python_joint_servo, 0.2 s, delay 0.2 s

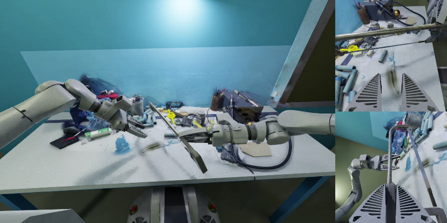R joints -12 -75 -104 -100 118 -34 44, 185 -40 182, 12 98 -18, 26 -20 -94, 26. L joints 54 62 28 -109 -23 39 -63, 285 145 134, 23 -62 -74, -96 -27 -8, 57. Base. Camera -233 27 577, 84 -1 -54, -2 -100 -1
right.servo_j([-0.215, -1.303, -1.812, -1.750, 2.058, -0.590, 0.772])
right.gripper.move(0.026)
left.servo_j([0.935, 1.083, 0.497, -1.897, -0.402, 0.681, -1.104])
left.gripper.move(0.057)
base.move(0.000, 0.000, 0.000)

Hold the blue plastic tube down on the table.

right.servo_j([-0.286, -1.336, -1.850, -1.789, 2.197, -0.539, 0.768])
right.gripper.move(0.000)
left.servo_j([0.771, 0.933, 0.667, -1.656, -0.255, 0.487, -1.173])
